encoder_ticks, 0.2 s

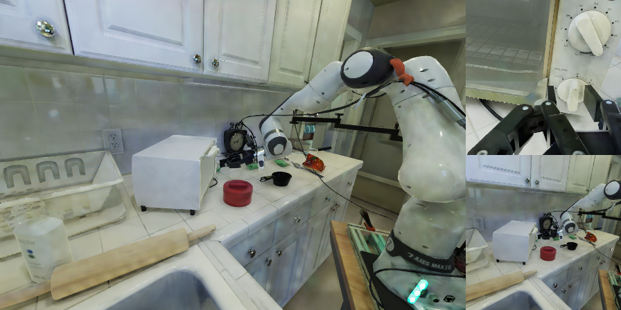R joints -50 31 18 -113 104 130 30, 673 -256 81, 89 35 -28, 39 -92 8, 36. Camera 362 535 399, 29 -91 -31, -94 -32 6
1478,2402,2250,757,3234,3529,2386,36

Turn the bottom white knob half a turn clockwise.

1489,2429,2248,789,3231,3550,2390,36
